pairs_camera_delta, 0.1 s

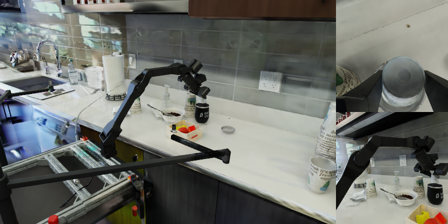R 202 -91 1419, 58 56 59, 49 34 -80, 38. Camera 616, 0 -93 -38

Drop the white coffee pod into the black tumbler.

position x=+0 y=+8 z=+3 rotation rx=+0.1 ry=+0.2 rz=-0.1 grip=-5
